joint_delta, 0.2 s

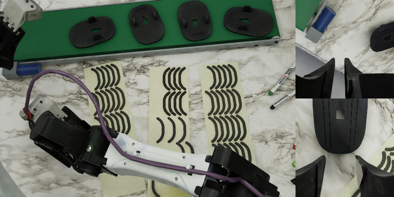R joints 72 142 120 -25 12 10, 226 272 44, 41 57 -71, 82 -57 1, 49. L joints 16 116 116 -82 14 60, 384 406 161, 17 -19 -97, -71 -70 1, 17. Camera 4 0 852, 38 10 -92, 4 -99 -9

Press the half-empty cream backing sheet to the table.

R490464513453488502458 L500503500497499500501
